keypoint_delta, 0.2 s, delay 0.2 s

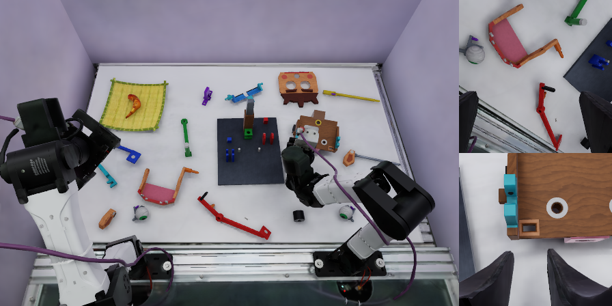R 234 889 517, 23 30 93, 97 -3 -24, 26. L -278 623 338, -13 79 59, 63 -39 67, 82. Camera 954, 1 87 49, 100 -1 0

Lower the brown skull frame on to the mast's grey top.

R497497524490494501491498504
